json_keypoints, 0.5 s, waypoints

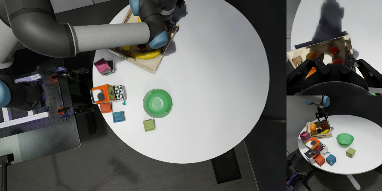R 764 217 85, 0 0 -100, 57 -82 0, 77. Camera 562 -201 990, 2 8 -100, 97 -22 0
{"arm": {"points": [763.3, 216.6, 204.7, 736.2, 256.7, 84.6, 791.5, 176.4, 84.9]}}

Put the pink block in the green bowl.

{"arm": {"points": [643.3, 116.7, 298.7, 620.5, 159.4, 178.6, 666.1, 73.5, 178.7]}}
